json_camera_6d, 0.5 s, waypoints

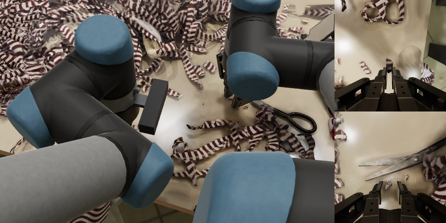R 144 -34 899, 0 53 85, 47 75 -47, 24. L -83 53 799, 1 53 85, -25 83 -51, 8. Camera 768, 0 -52 -85
{"right": {"position": [0.144, -0.034, 0.899], "rotation": [0.884, -0.400, 0.244, 0.468, 0.750, -0.468], "gripper": 0.024}, "left": {"position": [-0.083, 0.053, 0.799], "rotation": [0.969, 0.208, -0.134, -0.248, 0.825, -0.508], "gripper": 0.008}}

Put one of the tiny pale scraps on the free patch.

{"right": {"position": [0.144, -0.035, 0.899], "rotation": [0.884, -0.395, 0.250, 0.468, 0.752, -0.465], "gripper": 0.003}, "left": {"position": [-0.083, 0.053, 0.799], "rotation": [0.969, 0.208, -0.135, -0.248, 0.826, -0.506], "gripper": 0.004}}
